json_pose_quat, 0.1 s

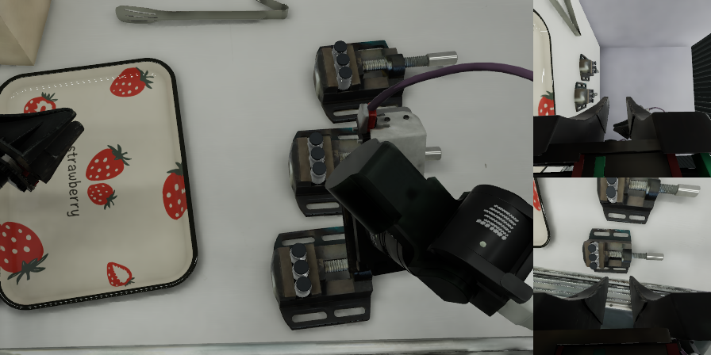R 189 -123 173, 46 12 -88, 17 -98 -4, 32. L 326 225 195, 82 -57 -1, 2 1 100, 25. Camera -5 5 857, 37 -2 -93, -1 -100 2
{"right": {"position": [0.189, -0.123, 0.173], "rotation": [0.042, -0.966, -0.080, -0.243], "gripper": 0.032}, "left": {"position": [0.326, 0.225, 0.195], "rotation": [0.626, 0.626, 0.335, 0.321], "gripper": 0.025}}

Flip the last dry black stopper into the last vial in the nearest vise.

{"right": {"position": [0.187, -0.123, 0.180], "rotation": [0.040, -0.966, -0.098, -0.236]}, "left": {"rotation": [0.626, 0.626, 0.336, 0.320]}}
